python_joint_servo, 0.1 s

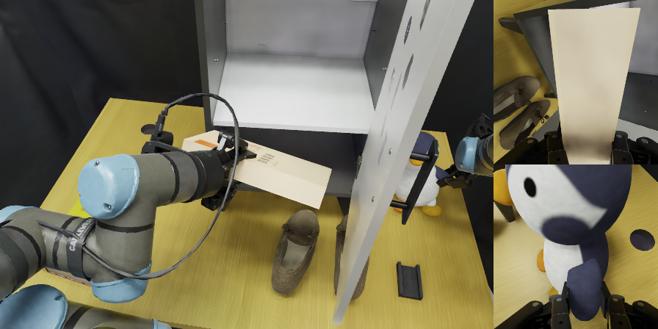R joints -96 -127 -107 -26 119 -70, 617 -420 103, 21 49 -85, 91 -41 -1, 35. L joints -95 -53 -157 -7 65 -80, 319 80 379, 72 -46 -53, 50 -19 85, 42. Camera -198 7 926, 69 9 -72, 14 -99 1
right.servo_j([-1.681, -2.215, -1.874, -0.460, 2.083, -1.221])
right.gripper.move(0.035)
left.servo_j([-1.650, -0.921, -2.736, -0.119, 1.136, -1.397])
left.gripper.move(0.042)

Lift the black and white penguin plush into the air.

right.gripper.move(0.000)
left.servo_j([-1.806, -1.167, -2.742, 0.303, 1.290, -1.524])
left.gripper.move(0.004)
